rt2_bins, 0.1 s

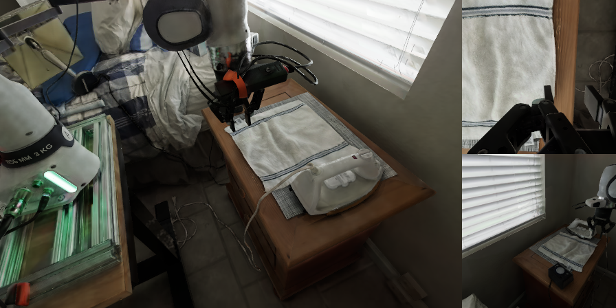R 432 -82 156, 0 0 -100, -100 6 0, 40. Camera 266 -504 542, 19 65 -74, 90 -42 -14

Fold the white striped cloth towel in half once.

0 128 131 120 128 128 128 138
